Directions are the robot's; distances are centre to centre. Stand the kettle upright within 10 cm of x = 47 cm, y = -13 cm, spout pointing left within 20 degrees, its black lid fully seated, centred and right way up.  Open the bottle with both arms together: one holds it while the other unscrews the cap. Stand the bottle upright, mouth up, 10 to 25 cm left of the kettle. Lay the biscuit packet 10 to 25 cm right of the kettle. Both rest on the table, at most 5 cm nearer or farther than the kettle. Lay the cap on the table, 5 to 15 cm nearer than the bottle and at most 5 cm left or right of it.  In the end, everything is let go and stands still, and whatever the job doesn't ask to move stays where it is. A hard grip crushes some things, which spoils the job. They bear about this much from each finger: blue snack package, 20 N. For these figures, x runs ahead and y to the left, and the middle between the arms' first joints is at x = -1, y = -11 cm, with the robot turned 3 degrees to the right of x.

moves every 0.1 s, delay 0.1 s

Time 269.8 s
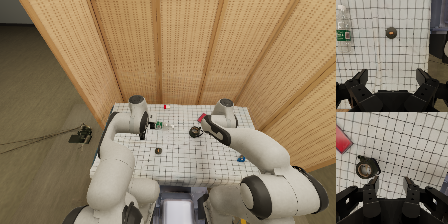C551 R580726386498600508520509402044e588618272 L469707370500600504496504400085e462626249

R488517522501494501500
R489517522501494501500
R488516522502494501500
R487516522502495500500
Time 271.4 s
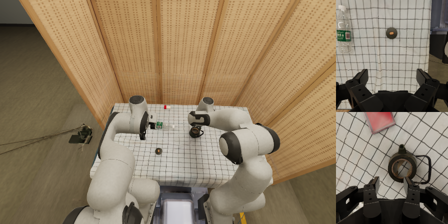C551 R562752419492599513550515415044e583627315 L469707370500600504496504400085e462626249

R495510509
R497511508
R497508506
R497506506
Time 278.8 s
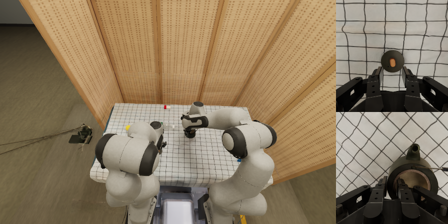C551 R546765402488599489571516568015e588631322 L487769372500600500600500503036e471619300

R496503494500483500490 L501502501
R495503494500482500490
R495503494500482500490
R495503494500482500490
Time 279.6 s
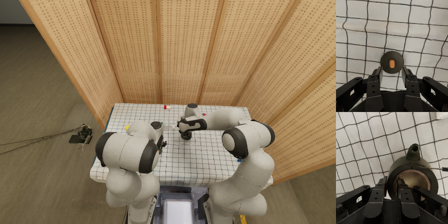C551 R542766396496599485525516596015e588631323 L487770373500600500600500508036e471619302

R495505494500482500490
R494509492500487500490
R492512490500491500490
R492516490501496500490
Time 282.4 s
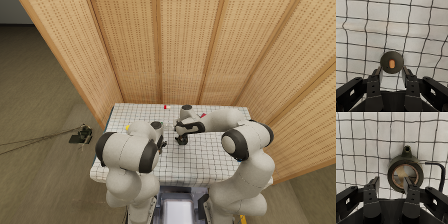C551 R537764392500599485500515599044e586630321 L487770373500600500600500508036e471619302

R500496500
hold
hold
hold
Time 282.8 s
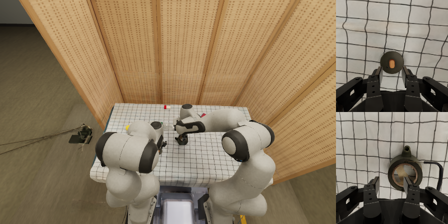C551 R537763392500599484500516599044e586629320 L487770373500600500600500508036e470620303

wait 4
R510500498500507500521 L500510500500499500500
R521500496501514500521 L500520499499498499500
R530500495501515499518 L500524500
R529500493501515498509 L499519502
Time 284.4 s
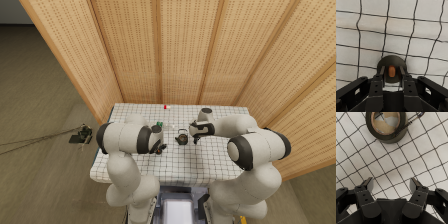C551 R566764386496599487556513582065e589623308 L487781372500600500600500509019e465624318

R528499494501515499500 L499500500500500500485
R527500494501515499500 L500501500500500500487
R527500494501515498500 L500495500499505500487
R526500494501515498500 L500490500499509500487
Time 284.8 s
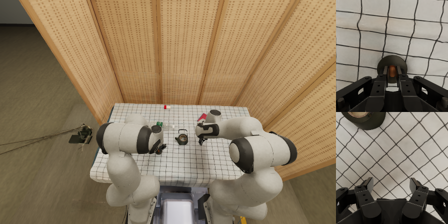C551 R578764383494599489573511567065e590622304 L487781373500600500600500508014e465624317

R527500494501515498500 L502478502500510500490
R527500494501514499500 L505471503501510501490
R528500494501514499500 L512471503500510501490
R528499494501515499500 L516474506499510500490
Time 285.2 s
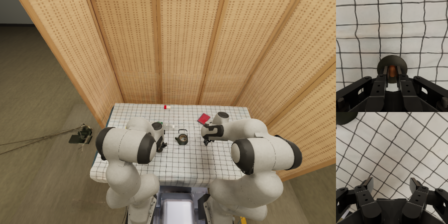C551 R589764381494599491587509549065e591621301 L489772374500600501600500493014e468621308

R527499494501515498500 L519481510499510499490
R526500494501515498500 L519485511500510500490
R527500494501515498500 L520489510500510500490
R528500494500515498500 L521491510499510500490
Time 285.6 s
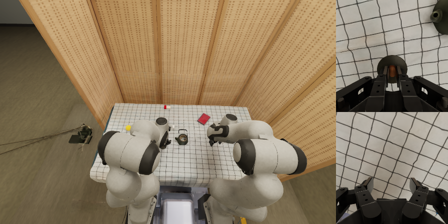C551 R601764378494600494596507528065e592621299 L497765378500600500598500478014e472620302

R528499494500515498500 L522493512499510500490
R527500494501514498500 L523496513500510500490
R528500494501514498500 L522497511500510500490
R528500493501515498500 L520498510500510501490
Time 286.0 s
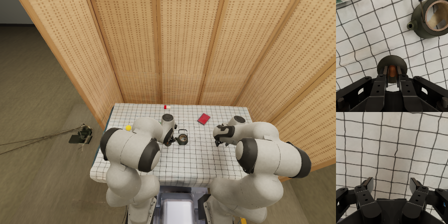C551 R613765376495600496600505505065e594620298 L507762383501600500593500463014e472620306

R527499495500515499500 L518498510499510501490
R527500495500514499500 L516498509499510500490
R527500495500514498500 L513498507500510500490
R528501495500515498500 L511498506500510500490
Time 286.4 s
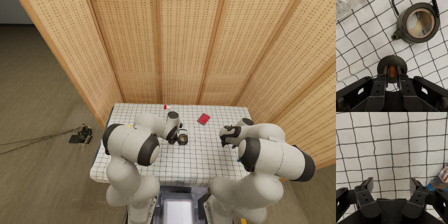C551 R624764373495600497598504483065e597620297 L514762386500600500586499449014e472622311

R527501495501515498500 L510499504500510500490
R528501495501515498500 L509499505500510500490
R528501495500515498500 L507499504500510501490
R527502496500514499500 L507499503500511501490
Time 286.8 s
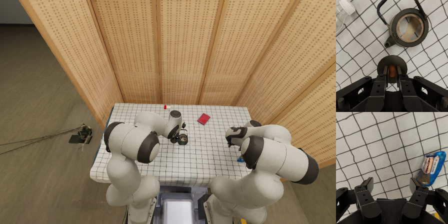C551 R636765370497600499592502460065e599621298 L518762388500600500578500437014e471623314

R527503496500514499500 L504499502499506500490
R526503496500515498500
R515502498500508499500
R512502499500507499500
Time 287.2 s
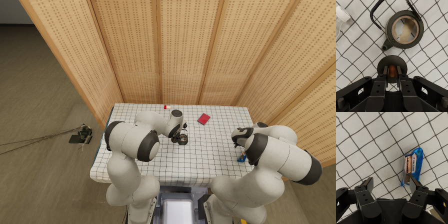C551 R647766368499600500582501442065e603622299 L520762389500600500573499432014e471623315

R513503498501510499500
R513503498501507499500
R510504498
R507503499
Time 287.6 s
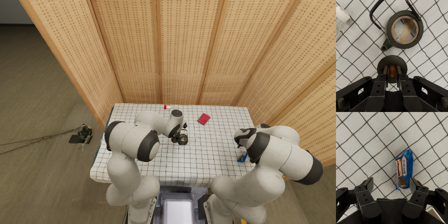C551 R651767367499600501575501434065e605622300 L520761389500600499573499432014e471623315

R509503499
R508504498
R506505500
R505505500
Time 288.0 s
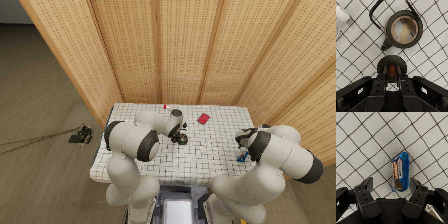C551 R654768366499600501575501434065e607623301 L520761389500600499573499432014e471623315

R505506499
R504506499
R502504500
hold
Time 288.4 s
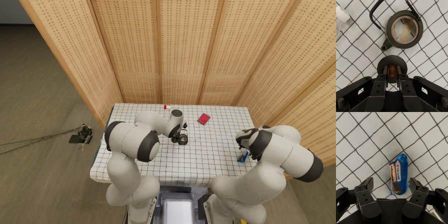C551 R655771366499600501575501434065e609624302 L520761389500600499573499432014e471623315

hold
hold
hold
R503505491499498499500 L510500505
R506510483499495499500 L520500511
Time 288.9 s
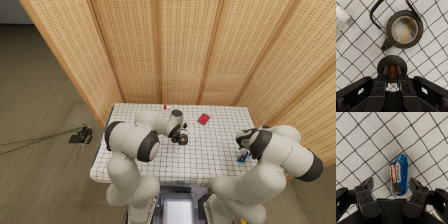C551 R656771366500600501576501435065e609625303 L520761389500600499573499432014e471624316

R506520485500496500500 L527501515
R503526494 L525502516
R500525502 L523503515
R500519503 L525505514
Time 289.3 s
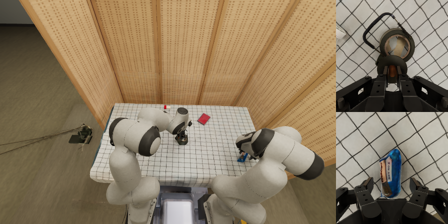C551 R657779361500600500578500438065e613627306 L530761394501600499573499431014e472627322

R501510501 L519511511
R500508500 L512515509
R500507501500500500477 L504515506
R500506501500500500477 L503513504
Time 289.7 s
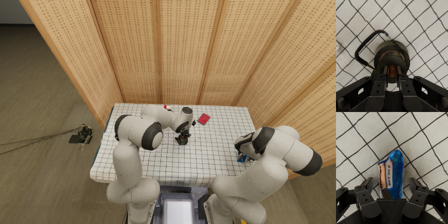C551 R657784361499600500579501438063e617629309 L537765397500600499573499431014e474631329

R501503501500500499481 L502510502
R500501500500500499490 L501509502
L501507502
L500506501
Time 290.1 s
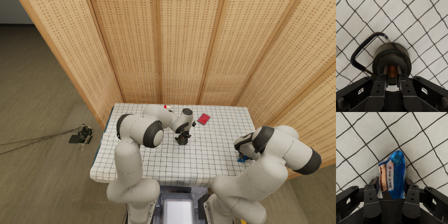C551 R657785361500600500579500438042e617630310 L538769398500600499573499431014e475633332

R499496500 L501505501
R500490500 L500504501
R500478500 L501504501501500500518
R499470500 L500503502501500500518
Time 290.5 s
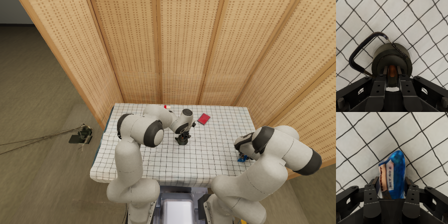C551 R658783361500600500579500438042e616629309 L538770398500600499573499431014e475634333

R498470499 L501502501500500500518
R498475499 L500502501500500500510
R499488499 L501496501
R500496500 L501490501
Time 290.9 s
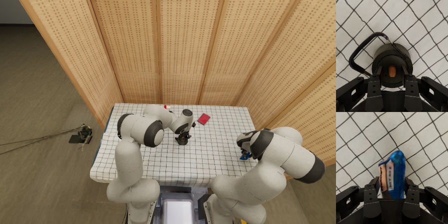C551 R657772361501600500578500438042e609624302 L538771398500600500573500431032e475633333

L500483500
L499481499
L499484499
L499489499
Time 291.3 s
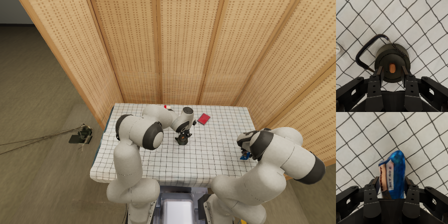C551 R657771361500600500578500438042e609624301 L538764398500600500573500431032e475631329

L499492499
L499493499
L500492499
L500492499
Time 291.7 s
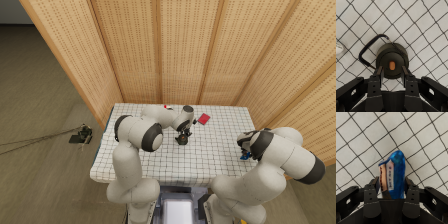C551 R657771361500600500579500438042e609624301 L538761398500600500573500431032e475629327

L499492499
L499494499
L499497500
hold
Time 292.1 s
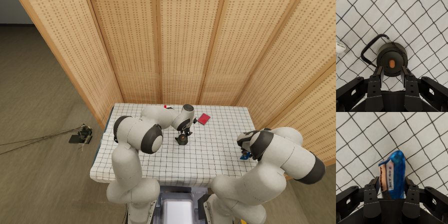C551 R657771361500600500579500438042e609624301 L538758398500600500573500431032e475628325

hold
hold
R490498504500504500500 L493496504499505502540
R480497508500508500500 L485492509499511503540
R472496511500509500500 L478491515499512504540
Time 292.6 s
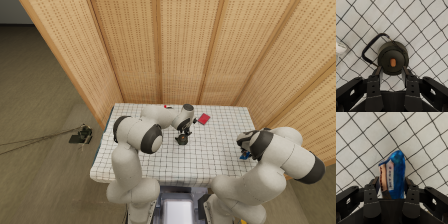C551 R655771363500600500576500435042e608624301 L536757399499600499569500427039e474628325

R472497510500509500500 L477495516499512504540
R475498509500509500500 L477500515498512504533
R474499510500509500500 L478501516498512503525
R473498511500509500500 L477502517499512503517
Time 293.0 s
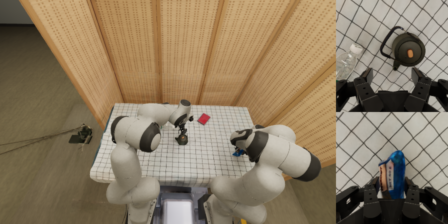C551 R644771368500600500566500425042e605623302 L527755405493600498554502416073e472629326

R473499510500509500500 L477502517499512503509
R473499509500509500500 L478502516499513504500
R473499510500509499500 L477502516498513504500
R474499511500509499500 L477502516499512504500
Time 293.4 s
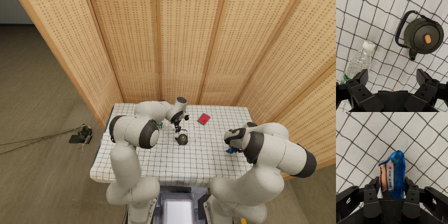C551 R633771373499600500556501417042e602623303 L517756412488599498536503407085e470630329

R474499510500508499500 L477502516499512504500
R475500510500508500500 L477502517499512504500
R475500510500509500500 L477502517498512503500
R474500511500509500500 L477503517499512503500
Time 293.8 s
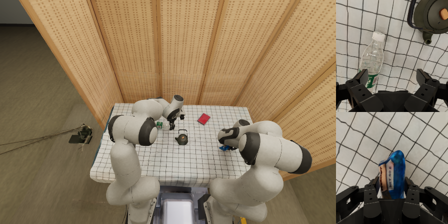C551 R622771378500600500545501411042e599623304 L508757419482598499518502402085e468632332

R474500511500509499500 L477504516499512504500
R474500511500509499500 L479504515499513504500
R475501511499509499500 L480504516499513504500
R475501511499509500500 L480505515499511503500
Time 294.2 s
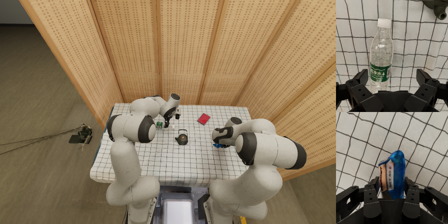C551 R611771383500600501532501405042e597623306 L498758425477597501499501400085e466634335

R475500512500509500500 L483506512499509503500
R475500511500509500500 L488506510500505502500
R474500510500508499500 L489506509
R474501511500508499500 L491507508
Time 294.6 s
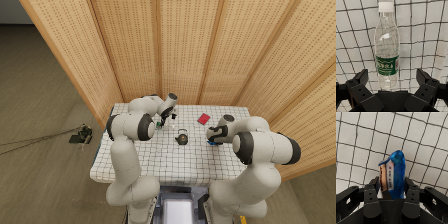C551 R600771388499600501519501402042e595624309 L492760430474597503488500401085e464636338

R474502511500509499500 L492508507
R476503510499509500500 L496508505
R477504510499509500500 L498507503
R480505509500507499500 L499504502
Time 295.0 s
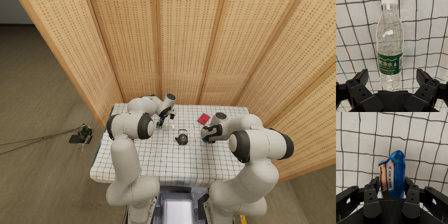C551 R589772393499600500506500400042e593626313 L489763431474597503488500401085e463638340

R483506508500505499500 L500502502
R492504504500503499500
R495504504
R495504503
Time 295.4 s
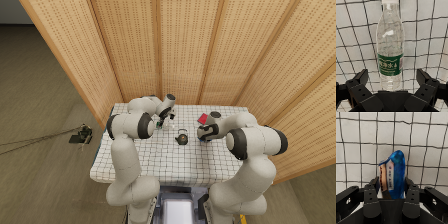C551 R583774396500600500500500400042e591628317 L489764432474597503488500401085e463638340

R492505504
R495506503
R498505502
R498506502
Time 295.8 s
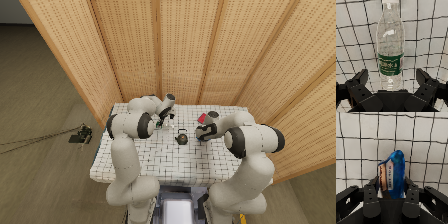C551 R581776397500600500500500400042e591629319 L489764432474597503488500401085e463638340

R497506502
R499507501
R501505500
R501502500
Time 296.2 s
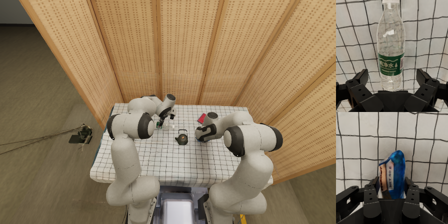C551 R580778397500600500500500400042e591630321 L489764432474596503488500401085e463638340

hold
hold
hold
hold
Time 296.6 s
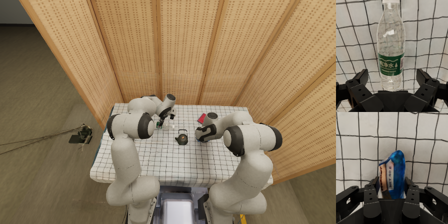C551 R580779397500600500500500400042e591631322 L489764432474596503488500401085e463638340

hold
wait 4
R500506500 L500510501
R500511500 L499521501
R500514501 L500530501
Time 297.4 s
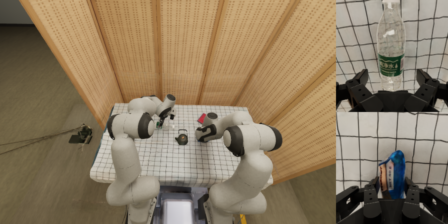C551 R580780397500600500500500400042e590631322 L489766432474596503488500401085e463639341

R500512502 L500529502
R500507502 L500520502
R499506502 L500515501
R499505501 L499511500
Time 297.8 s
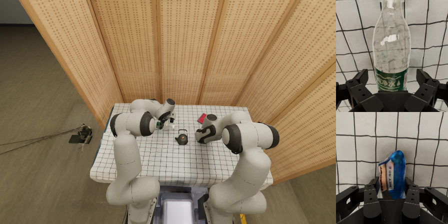C551 R580783397500600500500500400042e591633325 L489777432474597503488500401085e463645347

R500505502 L499509501
R500503502500500500521 L500506501500500499460
R500502502500500500521 L500504501500500499460
R499502501500500500517 L500502500500500500460
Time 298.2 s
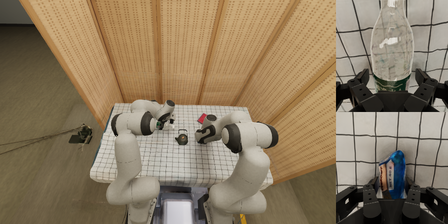C551 R580785397500600500500500400050e591634326 L489781433474597503488500401077e464647348

R500502500500500500509 L500501499500500500460
R500495500 L501500500500500500460
R500487501 L500500500500500500460
R500473500 L500496500500500500460
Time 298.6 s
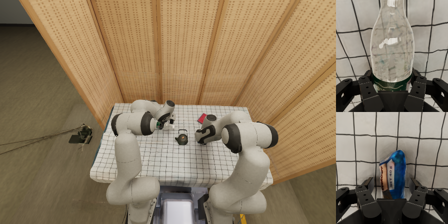C551 R580784397501600500500500400063e590633325 L489781432474597503488500401058e464647348

R499465498 L500492500500500500460
R499475497 L500492499
R499482497 L500486498
R500484498 L500481497
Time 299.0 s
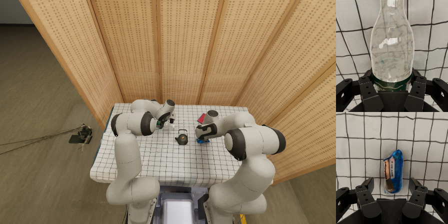C551 R580772398501600501499501400063e590627316 L489779433474597504488501401058e464646347

R500485499 L499476498
R500492499 L499478498
R499503498 L500484497
R500503500 L500488497
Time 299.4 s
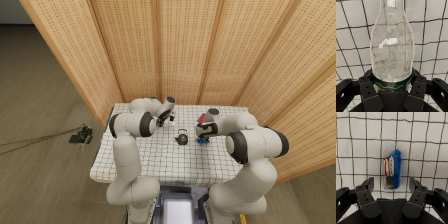C551 R580768397501600500499500400063e589626313 L489771433474596504488501401058e464642344

R499500500 L500490497
R499499500 L500491498
L500492498
L500491498
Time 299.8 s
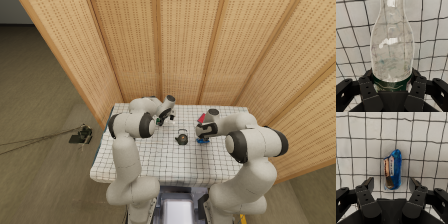C551 R580769397501600500500500400063e590626314 L489767433474597504488501401058e464640342

L500491498
L500491498
L500494498
L499497498
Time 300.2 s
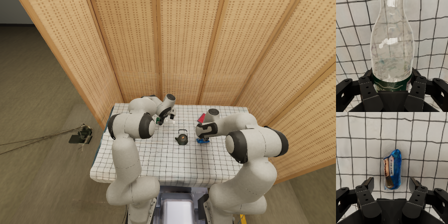C551 R580768397500600500500500400063e590626314 L489764433474597504488501401058e464639341

L500499498
L500499498
L500499498
hold
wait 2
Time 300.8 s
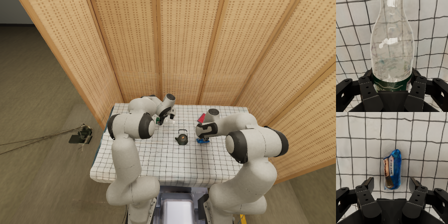C551 R580768397500600500500500400063e590626314 L489764433474597503488500401058e464638340

hold
hold
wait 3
R493492500500499500487 L501495499499500492490
R485484500500498500487 L502490498498500484490
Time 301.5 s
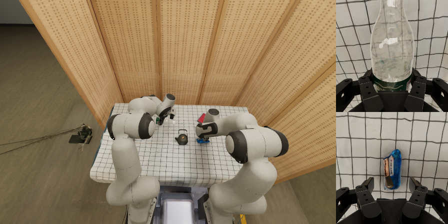C551 R579768397500600500500500400061e589626313 L490764432476597503488500401058e463638339

R479478499500498500490 L500487494498499480490
R479478499500498500500 L502489489499500481490
R480481500500498500500 L510492486499500480490
R480480501500498500500 L508492486499500480490
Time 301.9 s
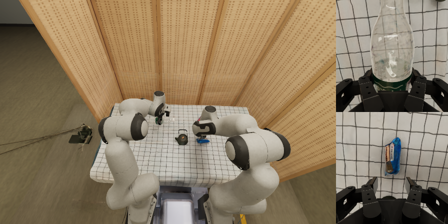C551 R571760397500600501504501400050e587623307 L490759430503600500489500401058e456635335

R480479500500498500500 L505494487498500481490
R480479500500498500500 L506496486499500481490
R480480500499498500500 L509496486499500481490
R479481500499498500500 L507497486499500480490
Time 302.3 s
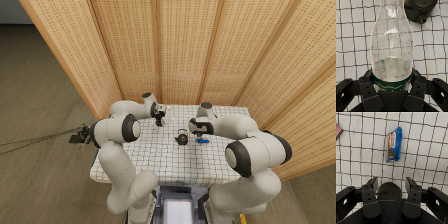C551 R563751397500600501507501400050e585621302 L493756423531595496489500401058e448633330

R479481500500498500500 L507498487499500480490
R479481500500498500500 L507498487499500480490
R478481500500498500500 L507498486499500481490
R478481501500498500500 L507498486499500481490
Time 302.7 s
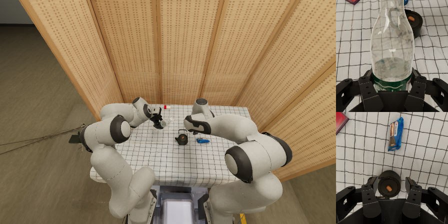C551 R554743397500600500511500401050e583621299 L495755417556583494490500401058e438635328

R478482500500498500500 L507499487499500480490
R477483499500498500500 L507499487499500480490
R476484500500498500500 L506499487499499481490
R476484501500498499500 L506499487498499481490
